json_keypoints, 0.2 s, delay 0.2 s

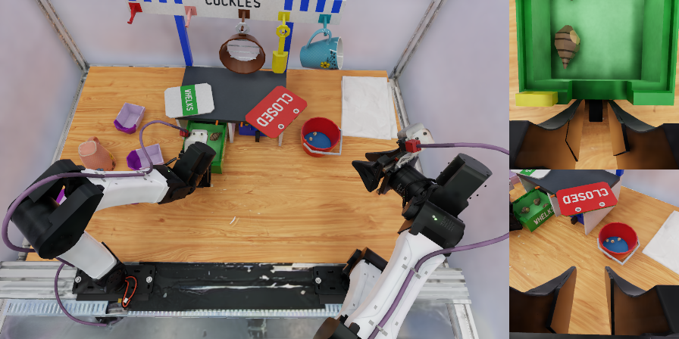R 221 -289 261, 82 53 -21, 54 -84 0, 33. L 304 111 19, 70 -5 -71, -6 -100 0, 30. Camera -112 -39 855, 46 -1 -89, 0 -100 2
{"right": {"points": [121.8, -351.8, 286.2, 206.4, -266.2, 261.2, 235.0, -311.0, 261.2]}, "left": {"points": [219.3, 116.3, 103.8, 302.0, 85.8, 18.6, 305.2, 135.3, 18.4]}}

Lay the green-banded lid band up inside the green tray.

{"right": {"points": [122.0, -352.0, 286.2, 206.1, -265.9, 261.1, 235.2, -311.2, 261.1]}, "left": {"points": [191.6, 119.7, 132.1, 272.2, 91.3, 44.1, 275.7, 141.5, 45.5]}}
